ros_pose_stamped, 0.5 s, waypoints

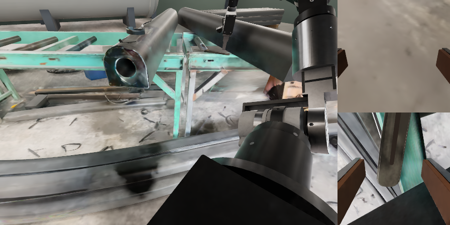R 444 -949 785, 6 -14 -99, 38 -91 16, 46. L 634 469 173, 74 2 -67, 1 -100 -1, 74. Base. Head -52 37. Camera 109 -46 1017, 50 -63 -60, -78 -63 1
right_pose: {position: {x: 0.4444, y: -0.9494, z: 0.7845}, orientation: {x: 0.977, y: 0.196, z: 0.014, w: 0.077}}
right_gripper: {position: 0.0462}
left_pose: {position: {x: 0.6339, y: 0.4695, z: 0.1730}, orientation: {x: -0.915, y: -0.002, z: -0.404, w: 0.009}}
left_gripper: {position: 0.0740}
base: {forward: 0.0000, left: 0.0000, turn_left: 0.000}
head: {pan: -0.903, tilt: 0.644}

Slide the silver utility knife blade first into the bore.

right_pose: {position: {x: 0.4374, y: -0.9555, z: 0.7611}, orientation: {x: 0.975, y: 0.209, z: 0.015, w: 0.077}}
right_gripper: {position: 0.0464}
head: {pan: -0.902, tilt: 0.643}
